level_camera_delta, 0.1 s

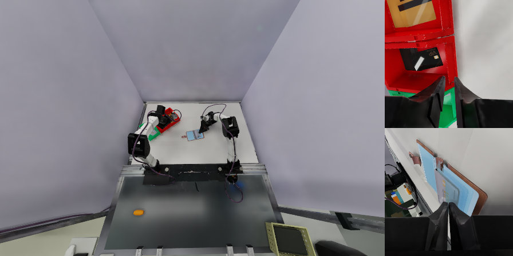R 76 928 514, -79 58 -19, 56 81 14, 0. L -244 832 532, 18 90 40, 57 23 -79, 16. Camera 954, 0 86 51, 100 0 0

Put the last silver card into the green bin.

R509528495501499490500 L552502504499480472500
